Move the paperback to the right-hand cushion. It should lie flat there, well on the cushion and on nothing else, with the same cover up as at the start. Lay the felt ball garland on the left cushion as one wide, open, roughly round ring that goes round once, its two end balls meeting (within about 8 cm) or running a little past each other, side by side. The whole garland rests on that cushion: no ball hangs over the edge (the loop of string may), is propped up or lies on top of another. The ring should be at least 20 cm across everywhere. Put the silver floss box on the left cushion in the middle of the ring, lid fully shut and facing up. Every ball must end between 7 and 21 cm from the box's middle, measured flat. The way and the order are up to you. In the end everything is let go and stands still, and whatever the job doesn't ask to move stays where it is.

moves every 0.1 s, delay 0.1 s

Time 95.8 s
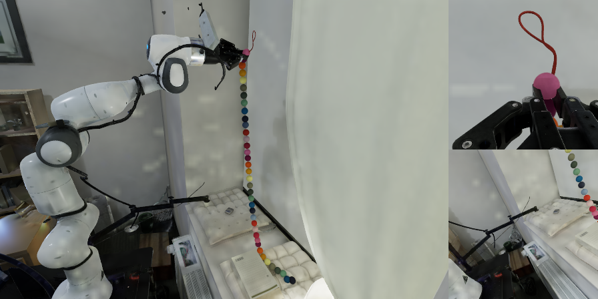C520 R524478463591500541528573438017e380547401

R483432507512497483490
R485434508513496484490
R486435509514496485490
R486445513513496488490
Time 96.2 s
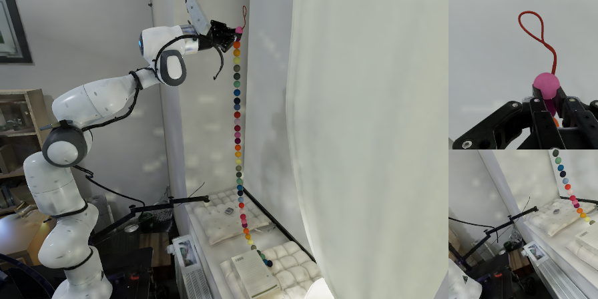C520 R517460464589482543541574446017e383548402

R487455516512495490490
R486468520510495493490
R485478523508494495490
R484485525507494497490
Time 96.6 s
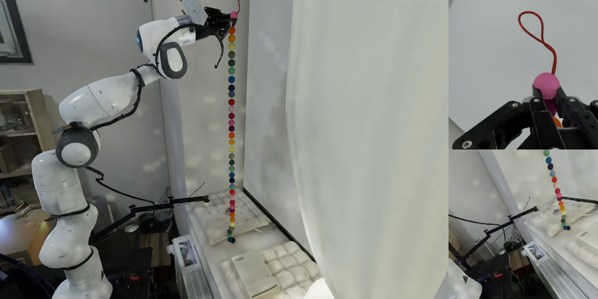C520 R512449468585472545548575455017e388549404

R483489526506494497490
R482489525505494497490
R483487525505495497490
R484484524505495496490
